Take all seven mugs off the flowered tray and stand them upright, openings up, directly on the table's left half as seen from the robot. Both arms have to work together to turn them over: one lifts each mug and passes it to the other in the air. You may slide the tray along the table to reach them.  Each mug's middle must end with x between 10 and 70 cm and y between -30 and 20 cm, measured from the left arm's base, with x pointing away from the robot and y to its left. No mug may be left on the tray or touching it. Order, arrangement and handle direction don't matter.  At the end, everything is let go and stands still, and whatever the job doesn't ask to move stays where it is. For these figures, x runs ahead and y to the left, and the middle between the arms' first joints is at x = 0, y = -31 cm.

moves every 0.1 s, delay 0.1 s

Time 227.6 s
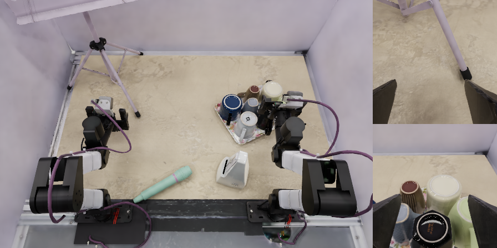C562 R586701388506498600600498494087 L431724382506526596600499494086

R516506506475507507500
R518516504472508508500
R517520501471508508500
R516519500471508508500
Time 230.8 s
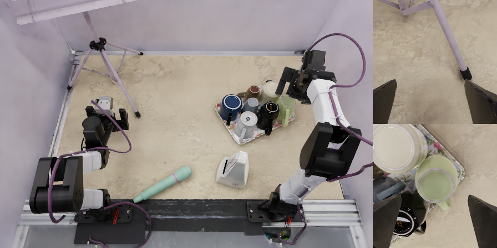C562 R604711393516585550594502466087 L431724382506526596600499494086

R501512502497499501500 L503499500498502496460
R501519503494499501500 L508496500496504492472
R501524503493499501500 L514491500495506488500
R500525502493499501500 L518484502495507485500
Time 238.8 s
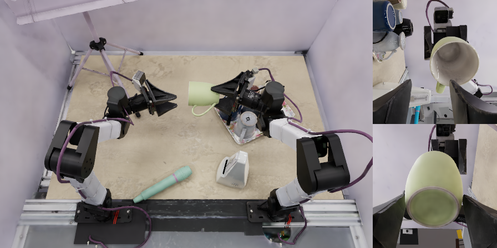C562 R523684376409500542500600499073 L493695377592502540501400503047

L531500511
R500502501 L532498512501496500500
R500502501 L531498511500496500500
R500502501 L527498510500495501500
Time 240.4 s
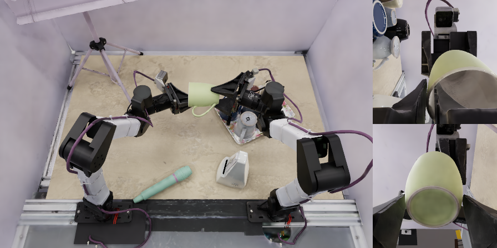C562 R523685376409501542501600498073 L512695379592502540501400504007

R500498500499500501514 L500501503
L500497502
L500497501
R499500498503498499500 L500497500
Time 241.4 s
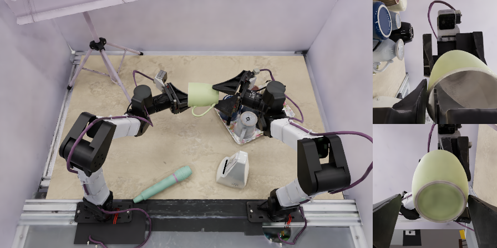C562 R525683377410503543501600496086 L508696381590507543506400503006

R519498501503501484500 L457493488500503514494
R519517501498502478500 L461499479500506518494
R515528502494502480500 L469499477500507515494
R519533500493502479500 L465496478501507515494
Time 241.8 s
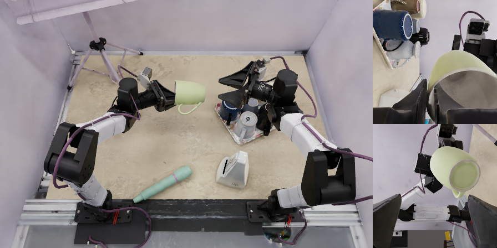C562 R530676378411510545514599506086 L495698380586523546523403506006

R524537500493503479500 L463496478502508514494
R527534502495503477500 L460498476501508515494
R530533502496503477500 L457497474501508515494
R529534500495503476500 L457497471501508515494
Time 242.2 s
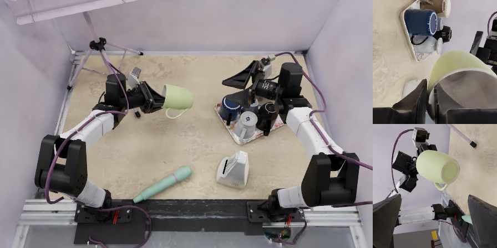C562 R536680379415524547530595506086 L483701378579539546541409507006

R530538499494503476500 L458498470501509515494
R531539500493503476500 L458499469500509514494
R532541500493503476500 L458500470499508514494
R533541500492503476500 L458501471499507514494
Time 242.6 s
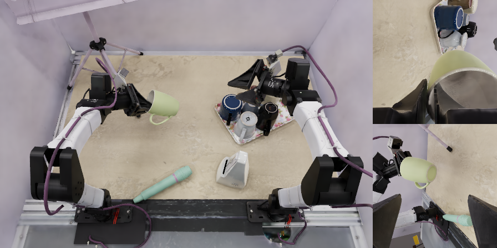C562 R544683381423538551548588507086 L468704374572554544558419505006

R533541498492502476500 L458501471499506514494
R533539498493502476500 L458501472500506514494
R534538497493502476500 L459500472500505514494
R534537497493502476500 L459500473500505514494
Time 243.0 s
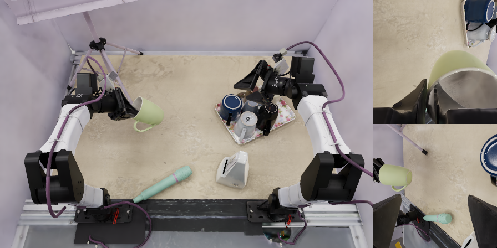C562 R550687382432550553562578506086 L456707370562566542571430505006

R535536497493502476500 L460500474500504514494
R535535497493502476500 L460500475500504514494
R535535496493502476500 L460501475500504514494
R536534496493502476500 L460501476500503514494
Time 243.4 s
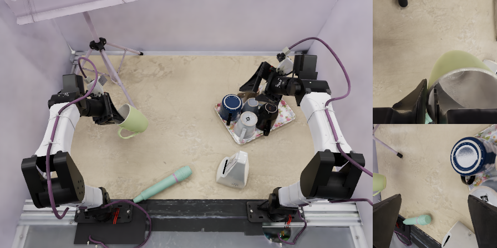C562 R559692384446563556577563504086 L440711364547579540585447503006

R536533496493502476500 L460501477500503514494
R537532497493502476500 L460501477500502514494
R537532497493502476500 L460501478500502514494
R537532496492502476500 L460502479501502514494
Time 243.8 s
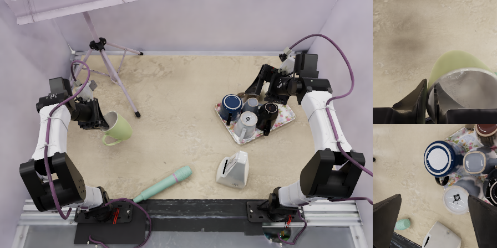C562 R567696385460571558588547503086 L425714359532586539593464503006

R538531496492503475500 L461504479501502515494
R537530495493503475500 L463506479500502515494
R535528495493502477500 L467508480500502513494
R529525494493502481500 L479508482499501508494
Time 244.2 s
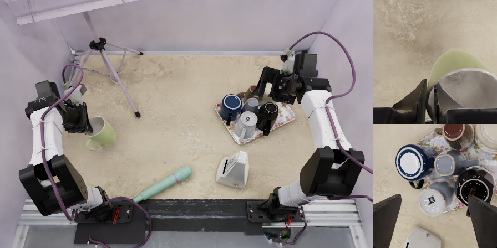C562 R575700387477577560596530499086 L411715356515591540599483501006

R525525493493501483500 L484511485499501507494
R522525493492501484500 L488511488500501507494
R520525493492501484500 L488511490501500507494
R517525492492500485500 L489510491502499506494
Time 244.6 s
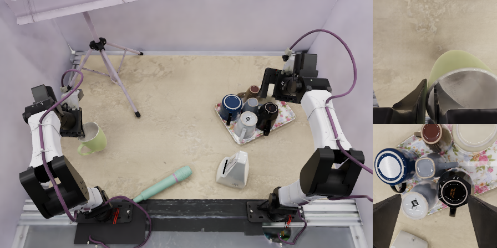C562 R579700387486578561598520497086 L406718353507593537600493499006

R514525491492500487500 L490508493502499505494
R512526491492500488500 L493507494503499504494
R511526490491500489500 L494506495503499503494
R511525490491499490500 L495506495503498502494
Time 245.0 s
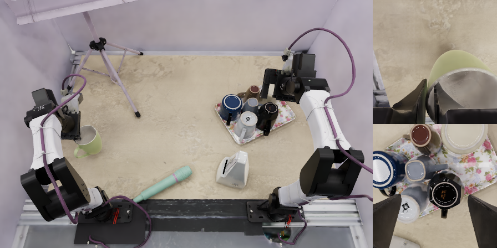C562 R582701388494578562599511496086 L402720351499593537600502498006

R511524490491499490500 L495506495502498502494
R510524490491499490500 L496506495502498501494
R508525489491499492500 L499505495
R507525488491499493500 L501503496502498499494
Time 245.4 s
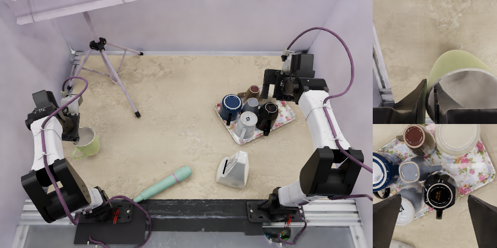C562 R583701388498578563600506496086 L400721351495593537600506498006

R506525488490499495500 L503502496502498498494
R506523488491499495500 L504502496503499497494
R505522489491499495500 L505502496503499497494
R505521489491499496500 L505502497502499496494
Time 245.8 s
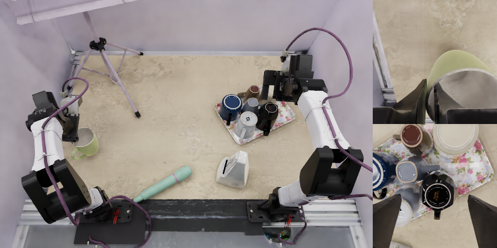C562 R584703388500579561600503496086 L400722350493593537600507499006

R503516491493499497500 L505501500502500496494
R501510493495500499500 L505501502501500496494
R500504494497500500500 L504501502
R500500497 L503501501
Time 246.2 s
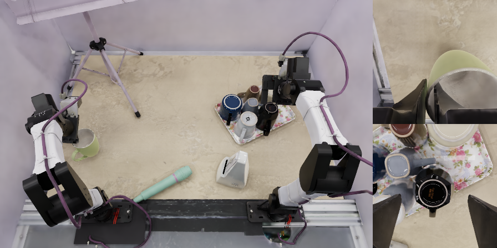C562 R585708386502583556600500496086 L400722350495592539600505499006

hold
hold
R499498501
R499498502
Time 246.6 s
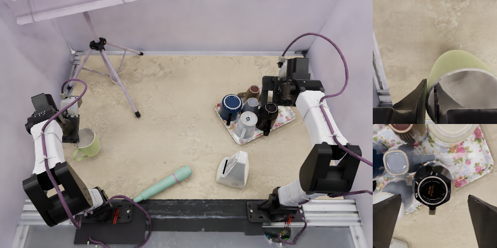C562 R585708385502583555600500496086 L401722350496592539600504499006

R499498502
R499498502
R499498502
R499498502
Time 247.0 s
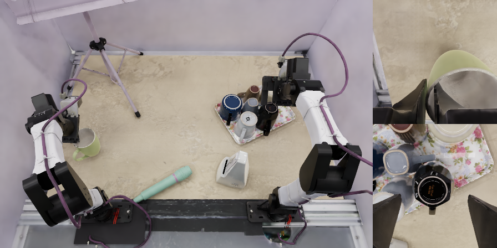C562 R585708385502583555600500496086 L401722350497592539600504500006

R500498502
R500498502
R500498502
R500498502
R500498502
R500498502
R500498502
R500504500499503500500 L500504499501500500494
R499511499497505501500 L500509499502500500494
R497519498494505501500 L500515499
R496526497492504501500 L500518499504500499494
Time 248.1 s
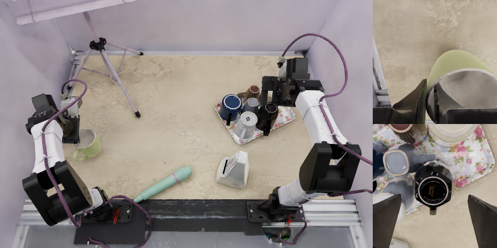C562 R585709385502584554600501495086 L401723349497592538600504500006

R498530497490503500500 L500513502504500500494
R500532496490502500500 L499509505505501500494
R501529496491502499500 L499505507504501500494
R501525495492502499500 L499505506504501500494
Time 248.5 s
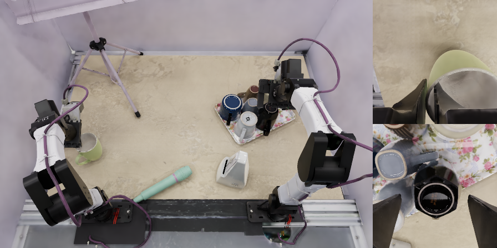C562 R584718385501589545600502493086 L401728349497592539600503501006

R501518495494502499500 L500506504
R500514495495501499500 L501508502
R500509496497501499460 L501507502501501499522
R500507496498501499460 L501505502501501499522
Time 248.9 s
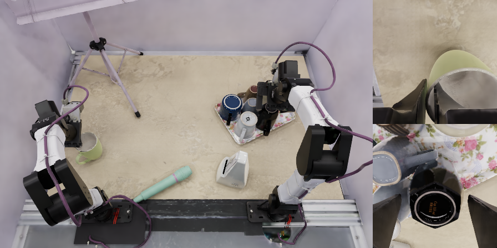C562 R584722385502591542600501493075 L401729349497592540600503501008

R500505496498501499460 L500504502501501500519
R499505496498501500460 L500504501
R499505496498501500460 L500504500
R499505496498501500460 L500504500
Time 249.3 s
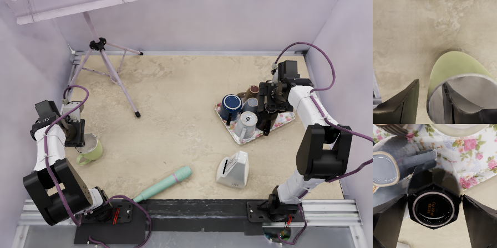C562 R584722385502591542600501493072 L401729350497591541600503500027

R499505496 L501504499
R499501485493501500490 L501498498
R499497474488501500490 L501491498
R498479472488500501490 L501473498500501498500
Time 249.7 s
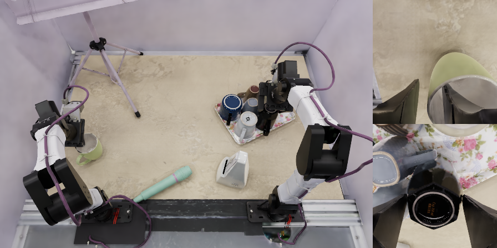C562 R584722385503591541600500492072 L401729350497591541600503500027

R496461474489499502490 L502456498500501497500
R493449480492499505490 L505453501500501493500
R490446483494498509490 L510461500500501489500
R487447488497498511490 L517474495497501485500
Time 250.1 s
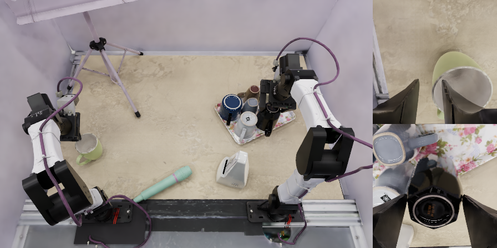C562 R583713381502594534600501493072 L400719352499590544600501501027

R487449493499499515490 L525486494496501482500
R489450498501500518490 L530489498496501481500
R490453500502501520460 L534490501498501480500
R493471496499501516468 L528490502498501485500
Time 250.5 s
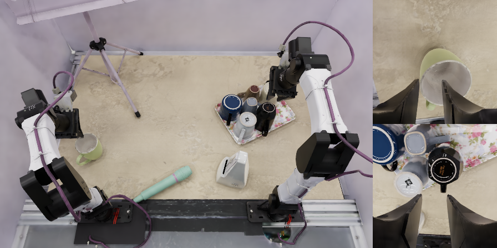C562 R580694384489591539599514494024 L405716352514590541599484501027

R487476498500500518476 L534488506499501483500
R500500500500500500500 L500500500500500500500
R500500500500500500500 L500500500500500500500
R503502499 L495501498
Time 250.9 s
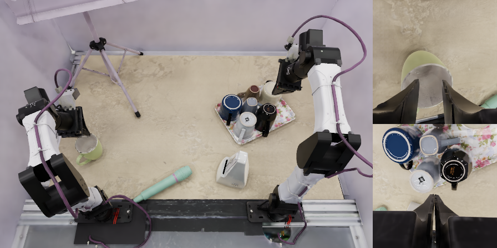C562 R579690384484590540598521493000 L409715353521588542597476501027

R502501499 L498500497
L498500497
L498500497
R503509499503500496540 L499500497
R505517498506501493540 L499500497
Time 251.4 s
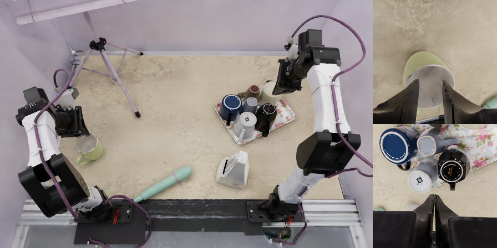C562 R579691384484590540598520492007 L409715354521588542597477501027

R506525498509501490540 L499500497
R507517500514501489540 L499500497
R508508506517501489540 L499500497
R509503510517501490528 L499500497
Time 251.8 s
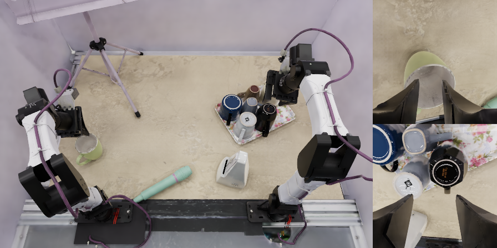C562 R580702381491591540599513492066 L409715353520589542597477501027

R508501511515501492507 L500500498
R507501510512501493500 L501500498
R506499507510501494500 L501500498
R505498506509500495500 L501500498
